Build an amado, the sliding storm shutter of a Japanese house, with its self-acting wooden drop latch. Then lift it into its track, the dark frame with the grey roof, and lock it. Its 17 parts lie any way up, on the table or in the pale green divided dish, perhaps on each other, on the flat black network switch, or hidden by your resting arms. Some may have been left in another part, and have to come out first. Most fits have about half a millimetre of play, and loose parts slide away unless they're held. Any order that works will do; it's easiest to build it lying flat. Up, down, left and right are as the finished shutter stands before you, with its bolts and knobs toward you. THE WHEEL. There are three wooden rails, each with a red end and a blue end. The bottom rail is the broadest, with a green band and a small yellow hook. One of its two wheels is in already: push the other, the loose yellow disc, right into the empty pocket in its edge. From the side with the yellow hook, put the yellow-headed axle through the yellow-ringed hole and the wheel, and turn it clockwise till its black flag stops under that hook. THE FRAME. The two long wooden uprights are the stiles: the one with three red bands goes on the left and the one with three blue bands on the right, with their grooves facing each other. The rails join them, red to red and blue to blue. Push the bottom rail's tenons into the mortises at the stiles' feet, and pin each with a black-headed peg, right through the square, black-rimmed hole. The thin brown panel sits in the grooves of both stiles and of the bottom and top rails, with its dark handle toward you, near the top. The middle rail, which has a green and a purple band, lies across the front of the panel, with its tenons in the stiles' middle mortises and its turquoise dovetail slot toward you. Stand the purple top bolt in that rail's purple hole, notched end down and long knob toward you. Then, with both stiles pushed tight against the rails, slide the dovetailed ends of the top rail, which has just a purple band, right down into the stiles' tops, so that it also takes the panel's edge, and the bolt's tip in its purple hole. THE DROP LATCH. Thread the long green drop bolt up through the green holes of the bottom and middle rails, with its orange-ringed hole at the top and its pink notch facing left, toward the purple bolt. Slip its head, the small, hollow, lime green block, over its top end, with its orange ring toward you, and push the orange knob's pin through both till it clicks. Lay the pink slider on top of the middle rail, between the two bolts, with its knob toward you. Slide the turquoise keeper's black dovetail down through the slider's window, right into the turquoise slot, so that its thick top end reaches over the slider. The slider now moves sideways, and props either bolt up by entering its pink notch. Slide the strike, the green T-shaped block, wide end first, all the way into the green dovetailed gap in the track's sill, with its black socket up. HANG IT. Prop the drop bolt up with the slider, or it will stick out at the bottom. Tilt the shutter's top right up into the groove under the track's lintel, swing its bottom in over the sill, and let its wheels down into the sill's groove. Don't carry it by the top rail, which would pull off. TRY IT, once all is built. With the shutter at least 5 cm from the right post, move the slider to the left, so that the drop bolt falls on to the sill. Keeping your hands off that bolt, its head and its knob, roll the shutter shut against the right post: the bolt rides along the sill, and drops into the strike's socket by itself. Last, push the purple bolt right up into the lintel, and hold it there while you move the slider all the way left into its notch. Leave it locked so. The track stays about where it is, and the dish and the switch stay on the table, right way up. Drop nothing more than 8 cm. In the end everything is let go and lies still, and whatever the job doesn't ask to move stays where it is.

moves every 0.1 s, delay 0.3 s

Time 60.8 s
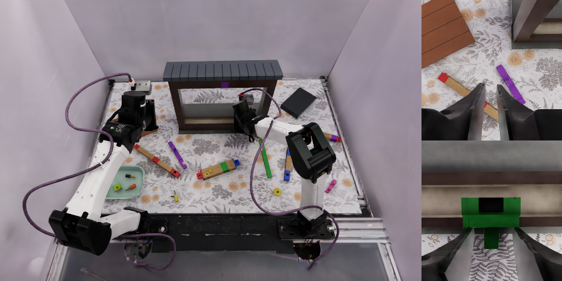C559 R529730405500572569600500500041 L441676379500558582600499501014

R499501499
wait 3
R499494497
R500488494
R500478488
R499467483
R498465478503500502500
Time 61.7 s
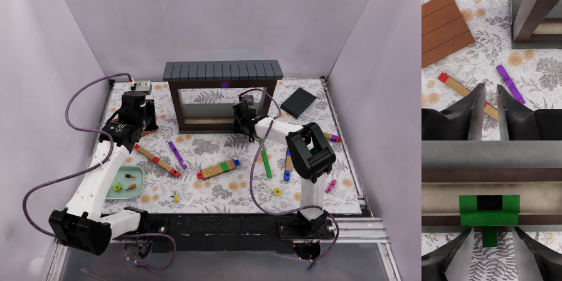C559 R529731404501573568600499499041 L441676379500558582600499501014

R498467475504500502500
R503475472504500502500
R509488468
R513493468 L515511496494506503500
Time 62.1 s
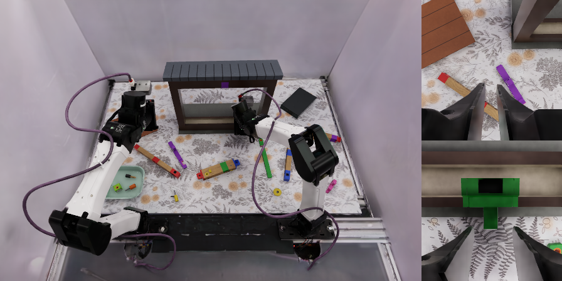C559 R528727400500574567600500500041 L441676379500558582600499501014

R515490470501502499500 L529521492489513506500
R516486473501502499500 L541531488484518508500
R517485474 L542534486482520510500
R520486474500502499500 L539531485483520511506
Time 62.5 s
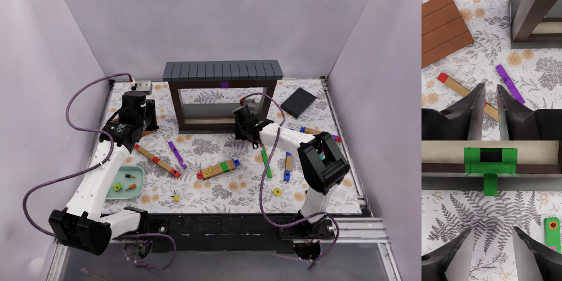C559 R529724392499574567600500501041 L443677378502559581600500498014

R522488474 L539526485484520510506
R523488474498501499500 L540525484485521510517
R525489475 L540526484485521510513
R527489474498501499500 L540527483484521511523
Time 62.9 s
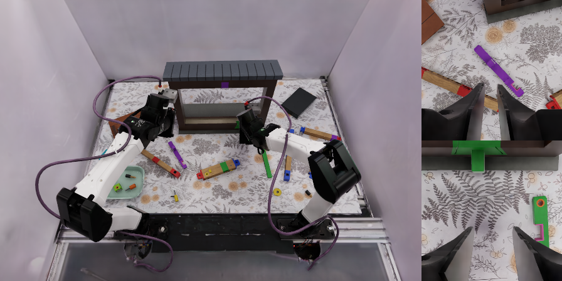C559 R533721385500574567600500501041 L457689375510573568597507478017

R527491473497501499500 L540527483484522511515
R531490470496500499500 L541528483484522512525
R533490467496500499500 L541529482484523512516
R540488459495499499500 L544532480482525513516
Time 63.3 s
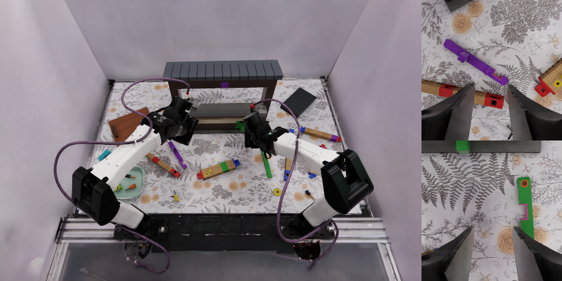C559 R538718379501575566600499500041 L470699371516583553589511457040

R545487454494498499500 L547534479481527514506
R552485446493497499500 L551537477480529516500
R556485441492497498500 L553540474478531517500
R559487435490496498500 L554541472477532518500
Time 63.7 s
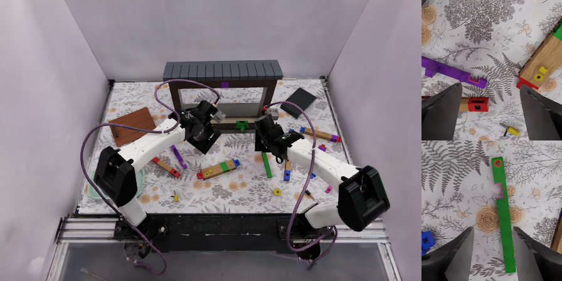C559 R548713371502576565600500497041 L485709367516592536576512436064

R559489433489495498500 L552541470477532519500
R540499448489494498500 L529526475482523515500
R519508463489492498500 L505511479487514511500
R500514479490490499500 L485496483491506508500
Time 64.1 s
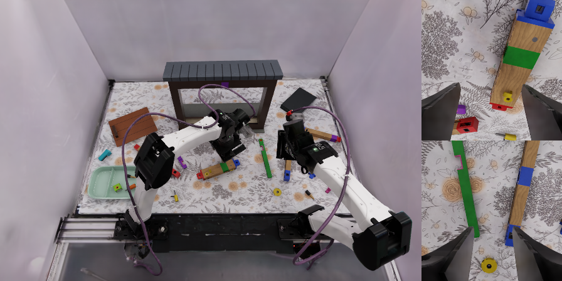C559 R566703358503576565600501493041 L506723363510598515552508415065

R495513488493491500500 L483487492495502505500
R496509493496494500500 L488487495496501503500
R496507495497495500500 L490488497497500502500
R497506496498497500500 L491489497
